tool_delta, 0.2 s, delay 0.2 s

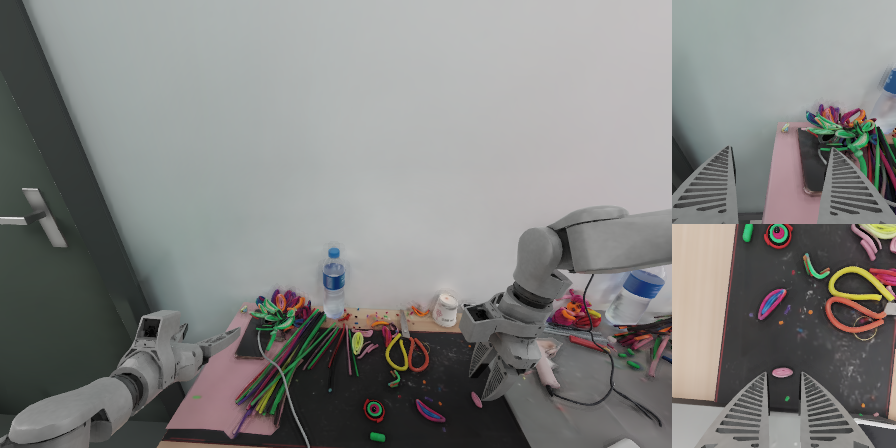R 310 559 355, -9 100 0, -7 0 100, 40. L -293 519 457, 8 47 88, 100 0 -9, 119. Base. Camera 615, 0 46 89, 100 0 0

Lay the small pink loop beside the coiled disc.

R499499502500500500500 L500500500500500500499 B500500500
